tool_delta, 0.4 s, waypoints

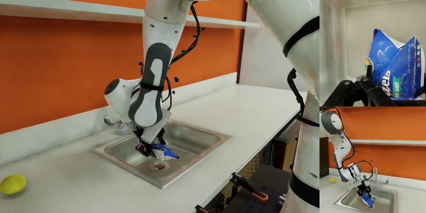R -4 437 863, 44 82 36, -52 56 -64, 63. Camera 526, 0 29 96, 100 0 0

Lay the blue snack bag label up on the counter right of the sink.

R510497495501500498499
